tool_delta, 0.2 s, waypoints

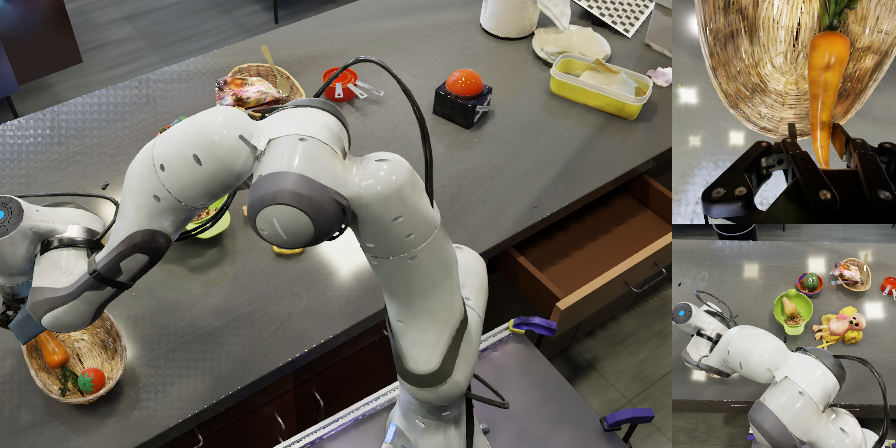R -524 1037 750, -19 96 22, -73 1 -69, 41. Camera 1118, 0 73 68, 100 0 0

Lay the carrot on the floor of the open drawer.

R491509509499498501501
